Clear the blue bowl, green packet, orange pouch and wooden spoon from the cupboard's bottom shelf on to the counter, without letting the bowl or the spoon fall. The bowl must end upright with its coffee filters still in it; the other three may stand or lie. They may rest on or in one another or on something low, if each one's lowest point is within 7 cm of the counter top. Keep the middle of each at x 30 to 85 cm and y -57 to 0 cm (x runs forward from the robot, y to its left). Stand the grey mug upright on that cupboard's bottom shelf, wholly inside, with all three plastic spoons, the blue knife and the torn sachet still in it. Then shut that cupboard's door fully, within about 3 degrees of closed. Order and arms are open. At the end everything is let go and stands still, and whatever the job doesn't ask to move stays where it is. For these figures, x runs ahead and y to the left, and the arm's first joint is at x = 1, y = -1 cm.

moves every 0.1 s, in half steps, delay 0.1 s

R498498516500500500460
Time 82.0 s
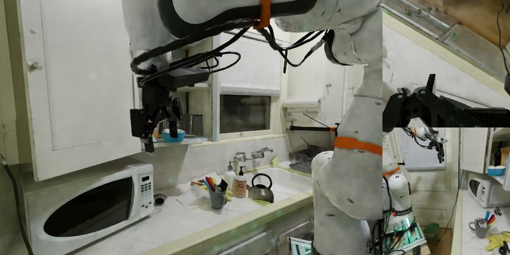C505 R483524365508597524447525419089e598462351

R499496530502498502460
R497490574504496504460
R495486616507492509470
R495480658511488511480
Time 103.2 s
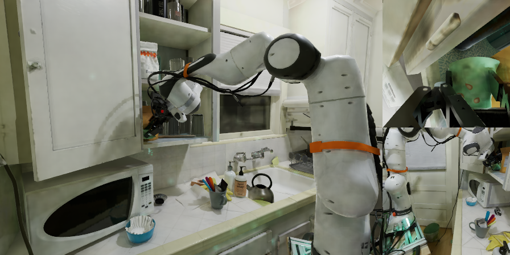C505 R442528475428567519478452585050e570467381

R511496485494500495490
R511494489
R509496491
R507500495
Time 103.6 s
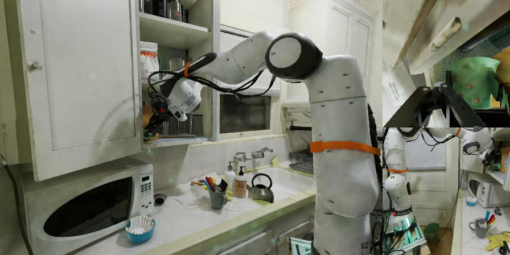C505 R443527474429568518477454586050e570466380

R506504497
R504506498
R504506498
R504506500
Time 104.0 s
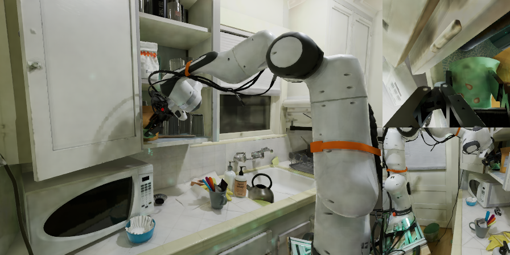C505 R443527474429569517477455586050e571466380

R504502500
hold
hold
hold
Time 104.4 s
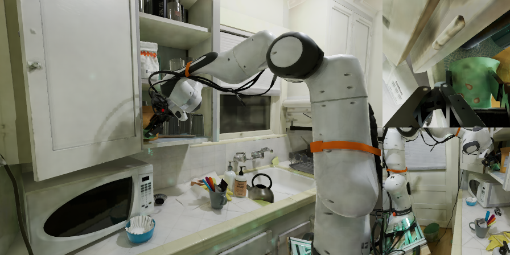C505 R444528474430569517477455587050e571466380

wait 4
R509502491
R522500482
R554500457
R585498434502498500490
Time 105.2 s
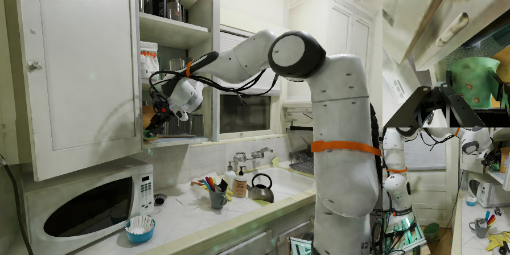C505 R446528472430569517477456587050e574465377

R615496409500492498490
R637494389500486496490
R639506391499482494490
R632520398499480492490
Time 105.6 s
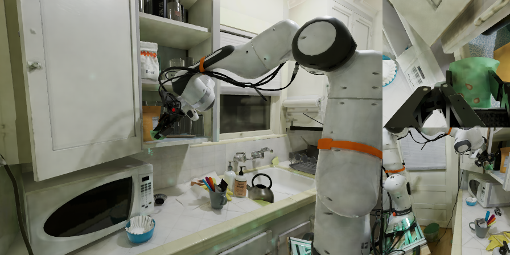C505 R464528458431572513472457586050e587462367

R616566427497490490490
R599608453497500490490
R580648482497510490490
R564668504499518490490
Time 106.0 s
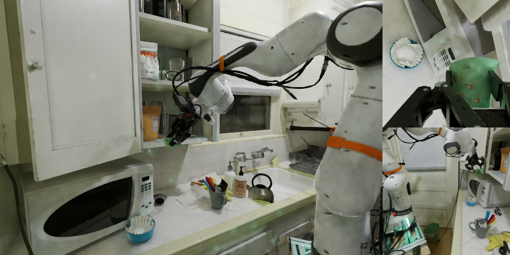C505 R478540451435576511468461586050e595461361

R550676519501522492490
R540678526501524494490
R525674535502522496490
R518670544502520498490
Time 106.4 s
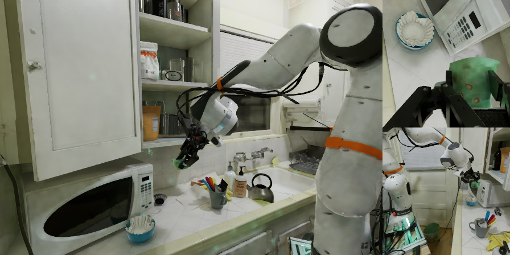C505 R486566451439578517478463590050e590461365

R507662555506518499490
R496654566508514501490
R474654586512510505490
R458660600513508509490
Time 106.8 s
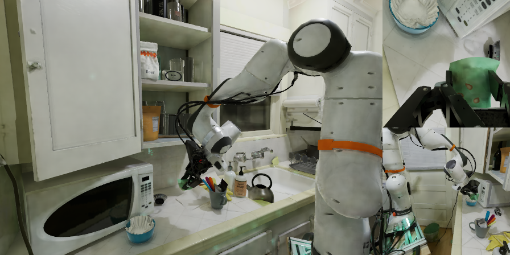C505 R489588455439576521486463592050e575465376

R445662609513504513490
R443664615515502515490
R454646598513502511490
R464628577512502505490
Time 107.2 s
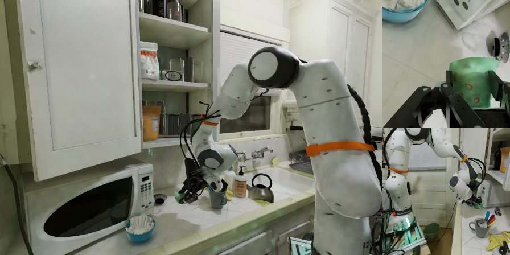C505 R484609465433570524490459591050e559474389

R475598554510502501490
R478572538508502499490
R483542530508502499490
R487522527508502499490
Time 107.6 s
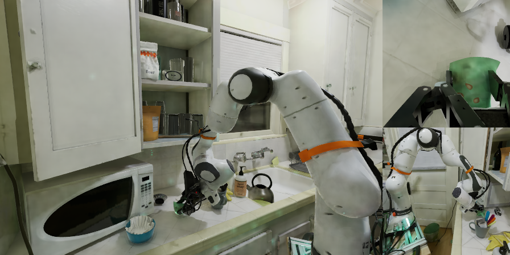C505 R481622469433569526491458590050e550482396

R490512523506502501490
R492508521506502501490
R494508520506502501531
R494510518506502499531
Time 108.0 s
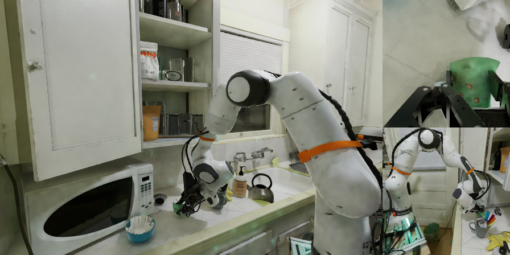C505 R481622470432569526491457590050e549483396

R494510516504500498531
R495510510502500498523
R496508504502500498513
R498504500
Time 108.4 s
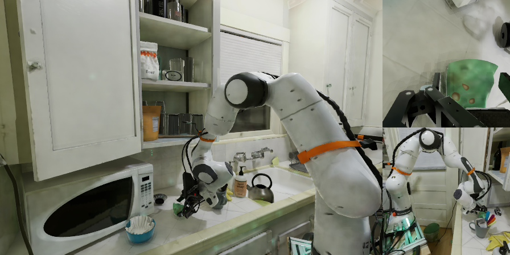C505 R480623472433569528491455589081e548484397

hold
hold
R502496500
R504496500
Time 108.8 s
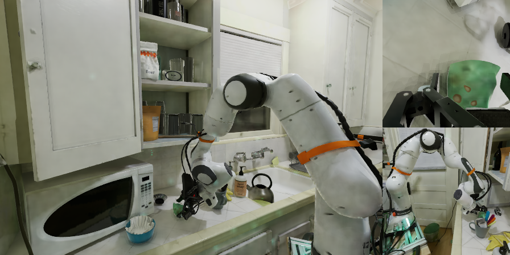C505 R480623472433569528491455589081e548485397

R502496500
R502496498
R502496498
R502496498
R502496498
R502496498
R502496498
R502496498
R502498498
R502498498
R502500496
R504500496
R504500496
R502500496
R502500496
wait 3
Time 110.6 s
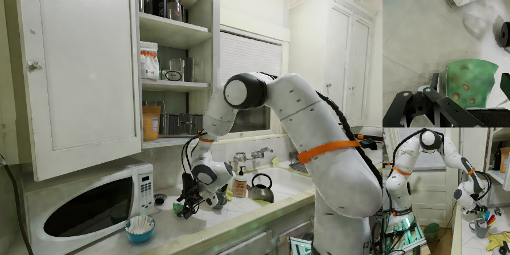C505 R481623472433569529491455589081e548484396

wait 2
R504488496
R511476493
R527444487
R542416480
R547384466497500510500
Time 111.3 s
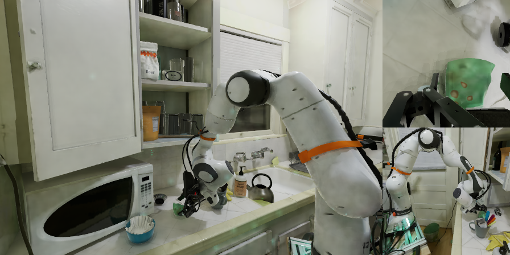C505 R483619471434569529491454588081e552480394

R549360454492502517500
R539342433487504533508
R530332417484504545508
R517322409481504554507
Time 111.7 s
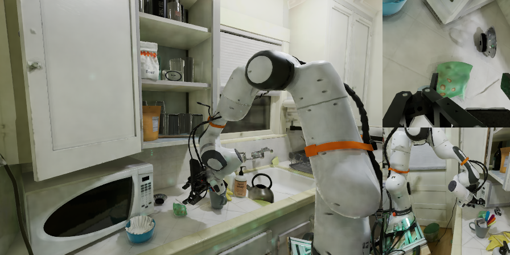C505 R488599466428563529498456590089e567470385

R513318411478504558500
R504312436475502552500
R498308464473502548500
R486310503470500537500
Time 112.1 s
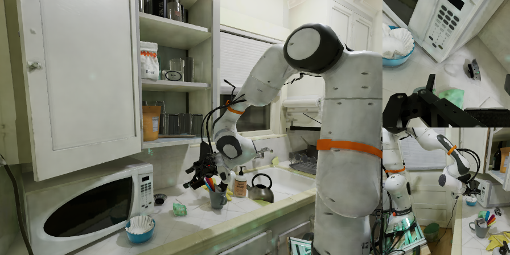C505 R489573457415546527510465593089e586462373

R479316534469498529500
R472332566466494519500
R463346591465494513500
R457358610465494507500
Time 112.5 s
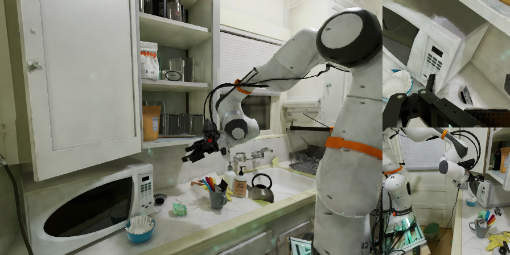C505 R487542465410539519512480597089e596461366

R452372620464494501500
R439388627464492499500
R429402634466492497500
R407436632472492495500
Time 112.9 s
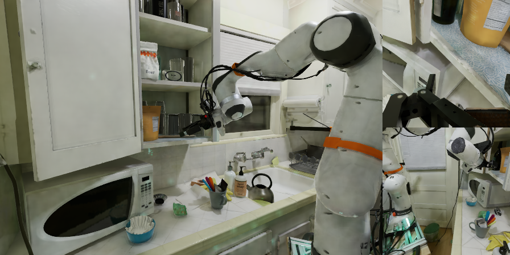C505 R482522477409538512510491599089e593461370

R389468626476494494500
R396500600483494492500
R410518578487494493500
R437524552491496493500
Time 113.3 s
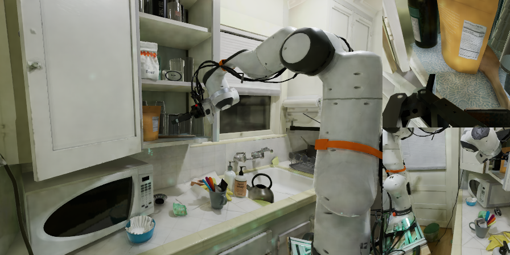C505 R471516491409540509509497600089e582463379

R459518532492496495500
R472512517492496495500
R481506510492496497500
R483506506492496497500
